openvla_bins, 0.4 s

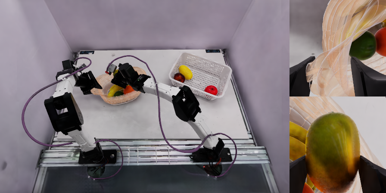R -137 -122 1025, -57 -30 76, 43 -90 -3, 67. L -285 -44 997, 38 3 93, 82 -48 -31, 51. Camera 949, -2 -51 -86

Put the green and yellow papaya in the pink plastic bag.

128 132 134 129 128 128 83 128 128 128 128 128 128 35
